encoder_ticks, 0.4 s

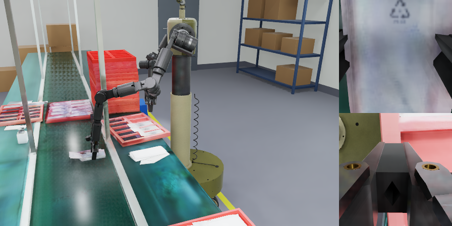R joints -60 98 22 -81 30 83 -48, 285 42 95, 2 29 -96, 88 45 15, 0. L joints -113 -59 111 -57 -33 64 -21, 555 663 41, 18 7 -98, 36 -93 0, 59. Torso joints 264. Base. Camera 80 2164 849, 3 -94 -34, -100 -3 0
1364,3164,2297,1131,2385,2989,1503,0,759,1371,3315,1402,1677,2779,1804,59,264,0,0,2048

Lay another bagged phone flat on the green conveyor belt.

1367,3164,2285,1134,2389,2984,1507,0,721,1333,3331,1541,1681,2689,1845,48,264,0,0,2048
